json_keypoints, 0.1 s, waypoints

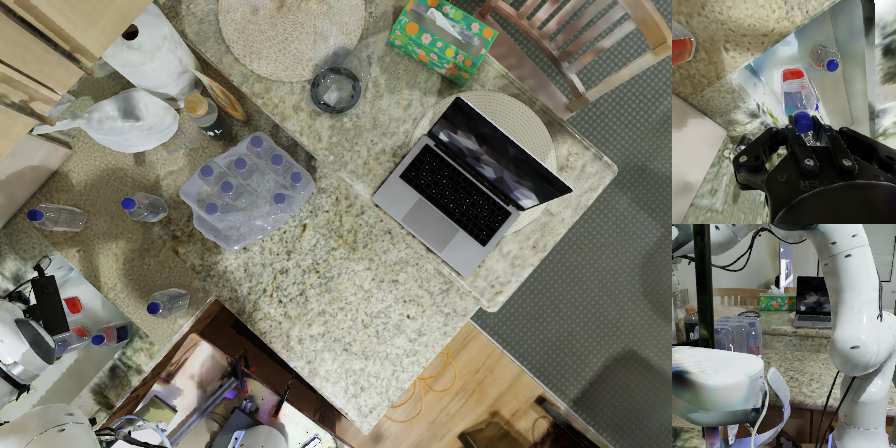R 664 -20 360, 20 27 -94, -79 61 0, 31. Camera 152 -590 1481, 3 -4 -100, -82 -57 0
{"arm": {"points": [640.1, -51.9, 473.4, 684.7, -35.3, 360.3, 644.0, -4.1, 360.4]}}

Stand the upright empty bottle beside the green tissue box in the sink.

{"arm": {"points": [640.2, -51.1, 397.6, 672.8, -24.9, 284.7, 657.0, -12.6, 284.7]}}
